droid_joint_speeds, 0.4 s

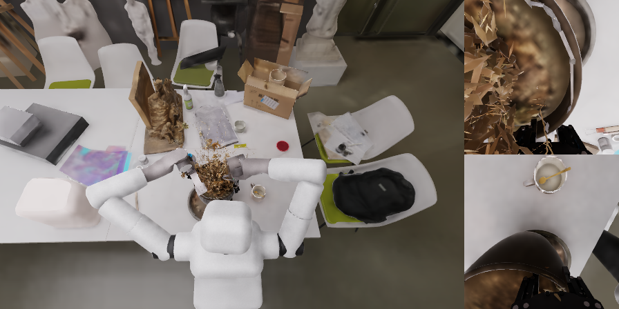R joints 137 14 -127 -108 -109 -42 -52, 309 -37 243, -2 3 -100, -96 -28 1, 37. L joints -132 47 128 -114 -17 -8 -67, 380 160 242, 14 -8 -99, -45 88 -13, 29. Camera -113 -5 1343, 49 -2 -87, -2 -100 1

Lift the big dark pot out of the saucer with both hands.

[-0.01, 0.07, -0.14, 0.12, -0.13, 0.12, -0.11, 1.00, 0.10, -0.33, 0.01, 0.37, -0.08, -0.13, 0.10, 1.00]
